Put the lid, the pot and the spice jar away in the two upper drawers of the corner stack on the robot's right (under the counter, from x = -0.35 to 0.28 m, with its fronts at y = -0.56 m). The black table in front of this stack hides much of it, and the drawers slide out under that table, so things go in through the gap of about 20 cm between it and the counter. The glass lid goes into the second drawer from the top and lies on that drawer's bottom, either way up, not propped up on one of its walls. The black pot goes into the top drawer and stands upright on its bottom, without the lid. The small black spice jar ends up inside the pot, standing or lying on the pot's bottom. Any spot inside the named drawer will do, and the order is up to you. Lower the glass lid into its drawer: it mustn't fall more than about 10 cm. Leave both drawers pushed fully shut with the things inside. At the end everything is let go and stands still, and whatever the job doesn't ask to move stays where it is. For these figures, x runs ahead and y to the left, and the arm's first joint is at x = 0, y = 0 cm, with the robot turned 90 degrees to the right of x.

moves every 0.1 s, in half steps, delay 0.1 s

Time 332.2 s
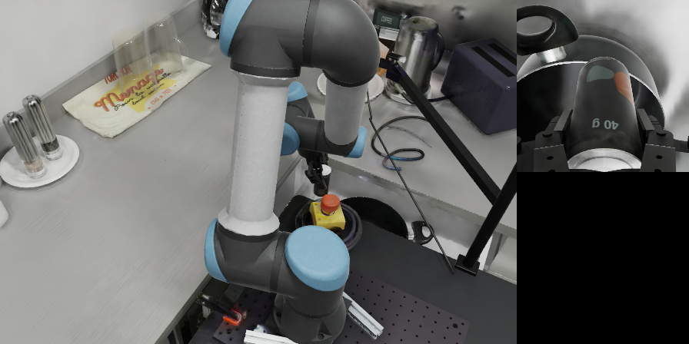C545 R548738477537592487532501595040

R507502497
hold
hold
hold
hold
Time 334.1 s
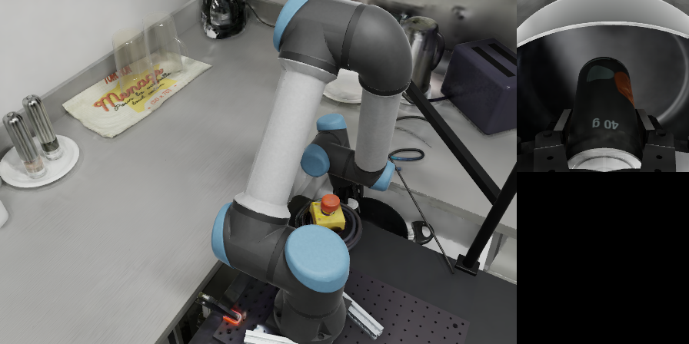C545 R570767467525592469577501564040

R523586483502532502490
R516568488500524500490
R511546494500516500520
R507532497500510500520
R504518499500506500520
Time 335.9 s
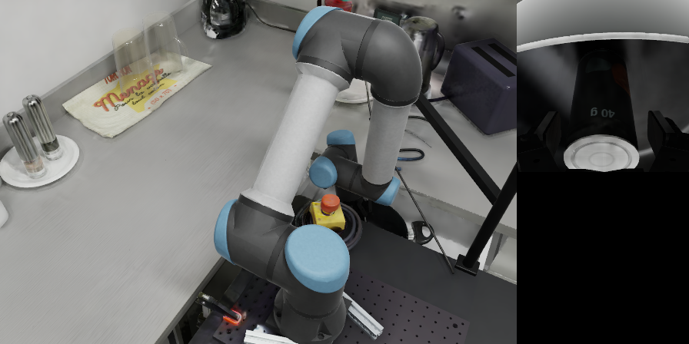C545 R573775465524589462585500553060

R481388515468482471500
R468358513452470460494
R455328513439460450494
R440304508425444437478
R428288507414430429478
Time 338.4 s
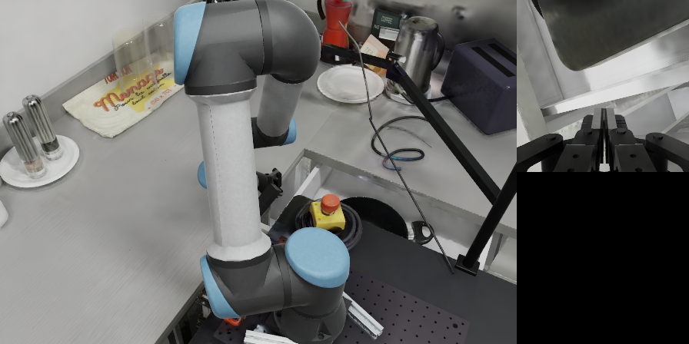C545 R512739460546580538437560450001

R434568370406500554499
R449566390423508548499
R464564419443512539499
R475564441456512531499
R486562461470512523499
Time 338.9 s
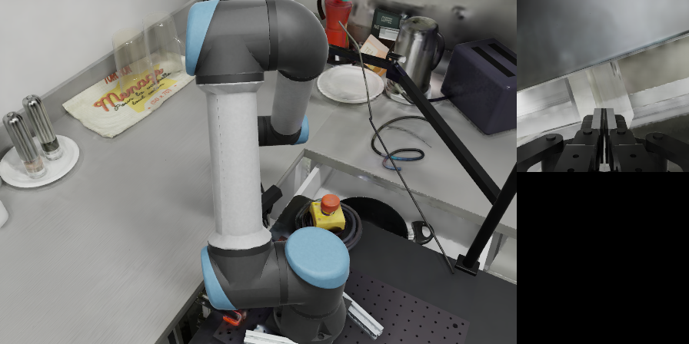C545 R504749443523597499427517434001

R496560477479510519499
R502554488488510514499
R505550495492508511499
R504536499495506507499
R504524501
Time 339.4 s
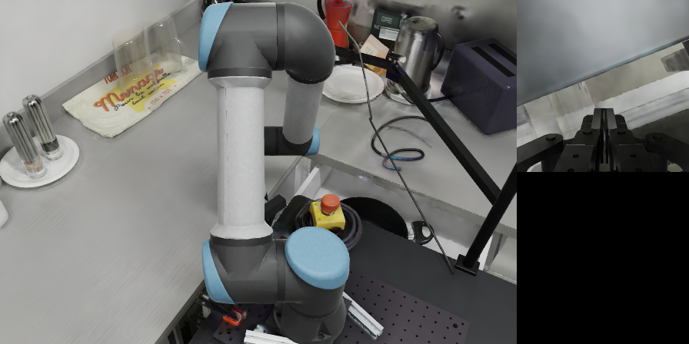C545 R504758440514598489422505437001

R502514500
R500506500
hold
hold
R507500509503494496499
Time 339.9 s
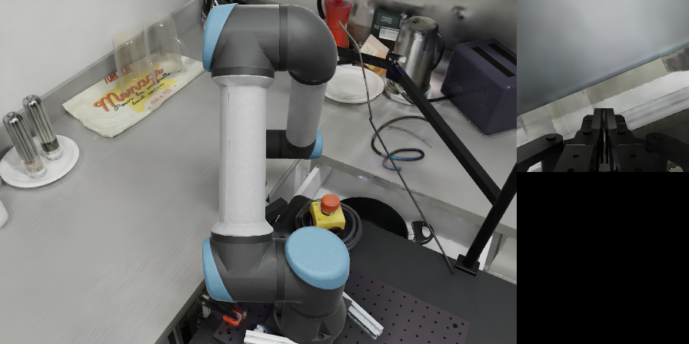C545 R504759441513598489422503438001

R514502516507490495499
R529502535512478488499
R542500551517470484499
R560500583522464477499
R572498609525458472499
R582498633525456472499
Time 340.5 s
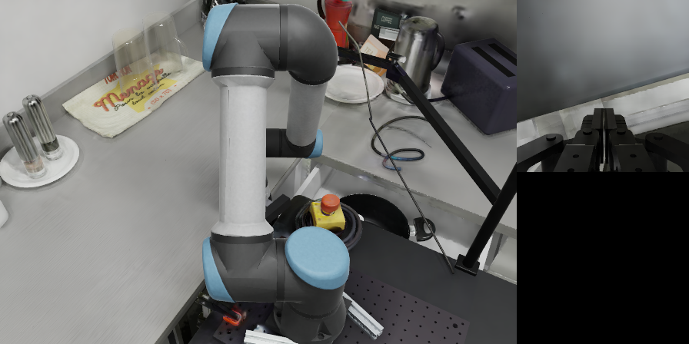C545 R509760448521598498432513428001

R585496648523456471499
R588496656522462475499
R590496658520468479499
R594498657525482486499
R599500654532496489499
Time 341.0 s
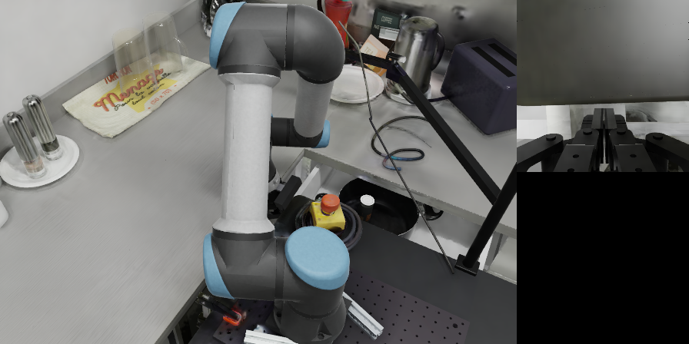C545 R522760470532594514450530419001

R603504650543518497499
R608508649555536501499
R605512639563554508499
R603516628569566513499
R595518613572576520499
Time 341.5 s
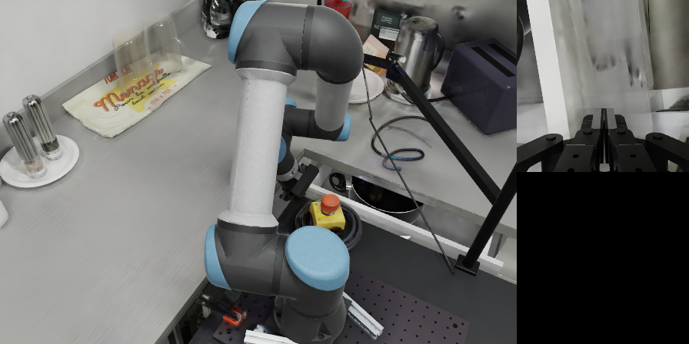C545 R537762492536588533439548437001

R587522599573580524499
R577524585572580528499
R569526576570578530499
R558524566566572529499
R551522559562566530499
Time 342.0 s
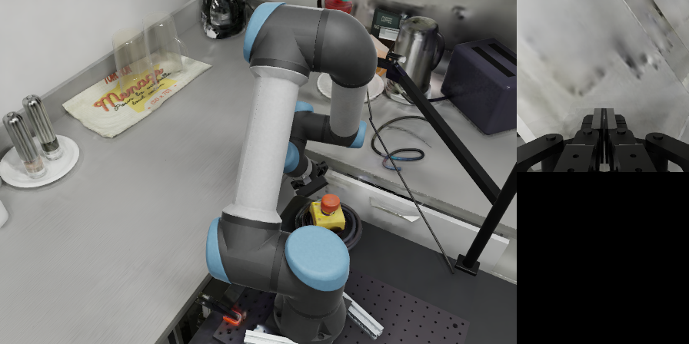C545 R549766505541578548416553487001

R543520549554556527499
R537516545547548524499
R531514535539538521499
R525510530534532518499
R520508526528526515499
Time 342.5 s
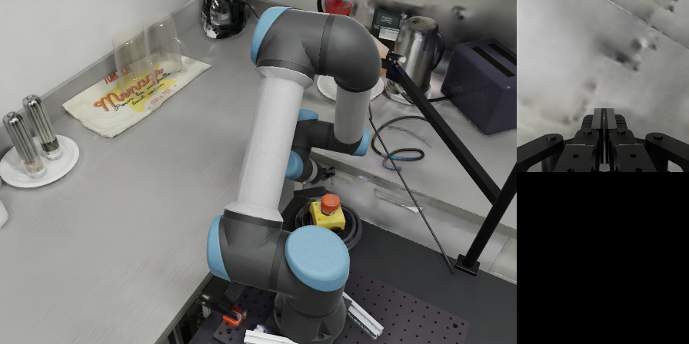C545 R554768512545570555411540522001

R517506521522522514499
R514504516518516511499
R512504512515514508499
R500500500500500500499
hold
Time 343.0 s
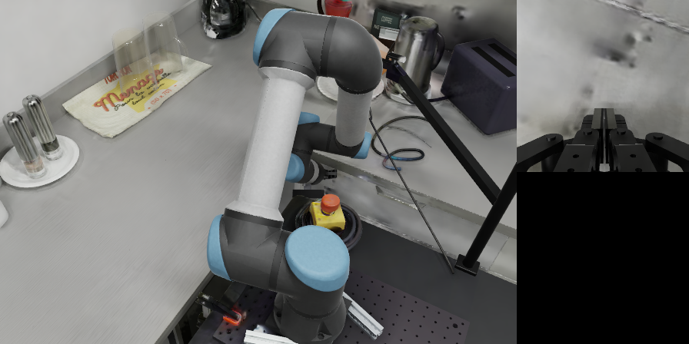C545 R556769514546568557411534532001

hold
hold
R502498490505510507499
R503496482508520513499
R505492470513532520499
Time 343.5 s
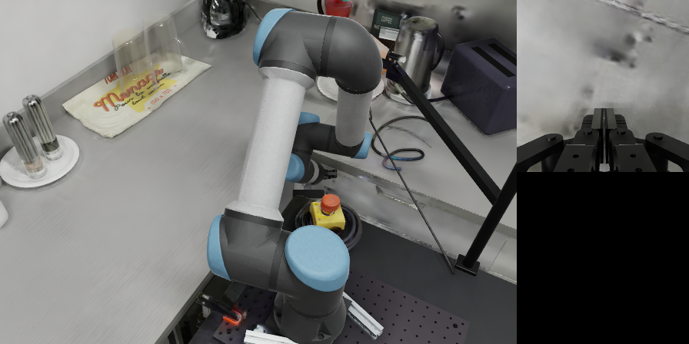C545 R556769514546568557411533533001

R506488462514540525499
R507484457518548529499
R507480455519552531499
R507472446523560536499
R506464440526568541499
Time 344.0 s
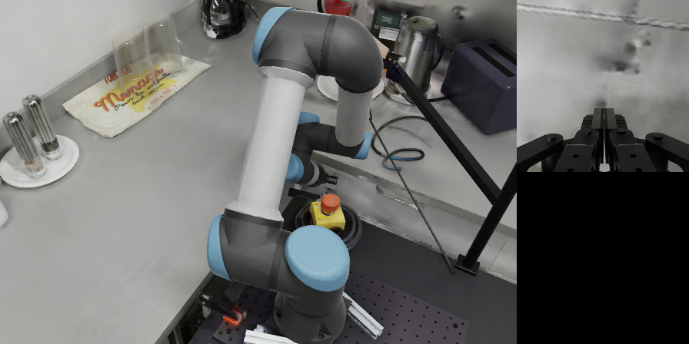C545 R557768508549570552418517555001

R495436428527578547520
R485412420526584553520
R473376419506554539540
R462346421486522526540
R459336430465474506540
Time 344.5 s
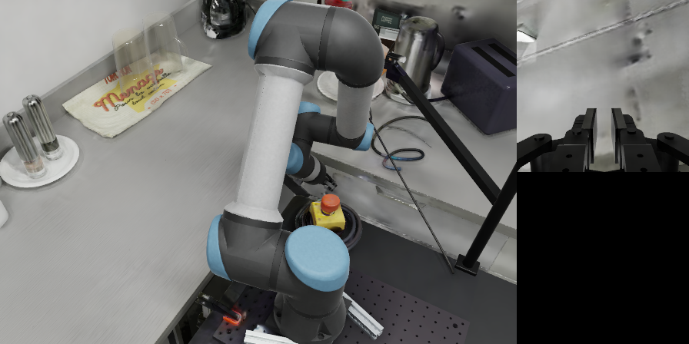C545 R555757497548577541441494581021

R459332439449438490540
R462346447445416479540
R467360454446404473540
R474390463455416477536
R480414472465428480526
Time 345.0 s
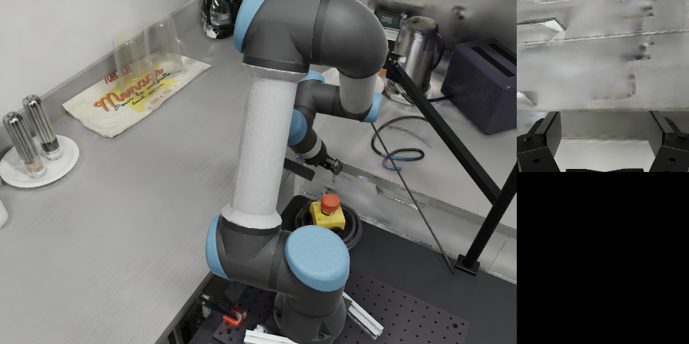C545 R550734490541584536417517554070

R487442482476452486515
R492464487485470492506
R495478491493484495500
R497488495496492497500
R499492496
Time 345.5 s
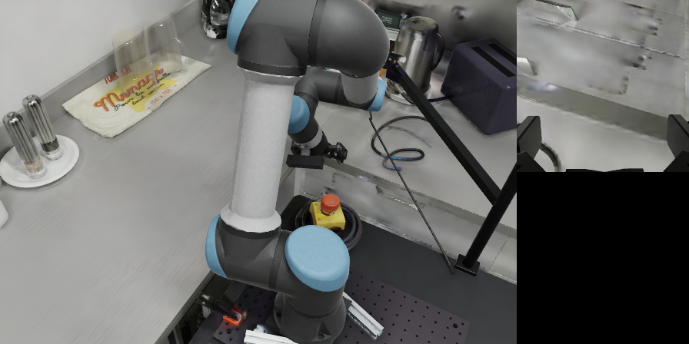C545 R548727488538585536410526534085

R499494496
R499496496
R498496498
hold
hold
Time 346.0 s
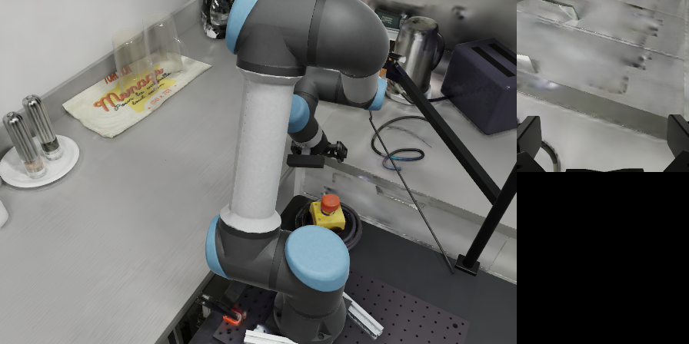C545 R548726487538585536409527533085

hold
hold
hold
hold
hold
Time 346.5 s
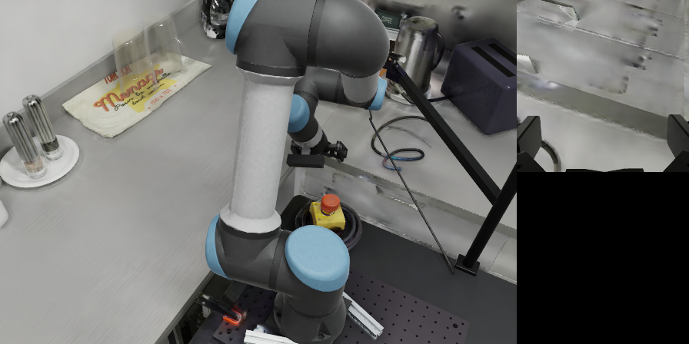C545 R548726487538585536410527533085

hold
hold
hold
hold
hold
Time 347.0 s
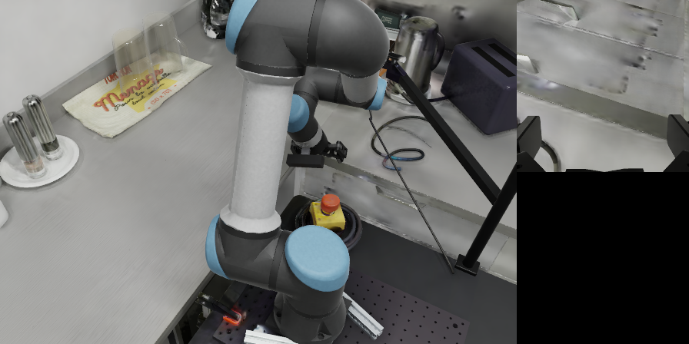C545 R548726487538585536410527533085

hold
hold
hold
hold
hold
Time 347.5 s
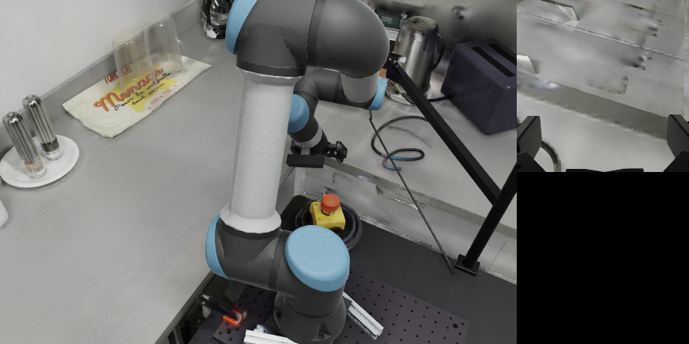C545 R548726487538585536410527533085

done
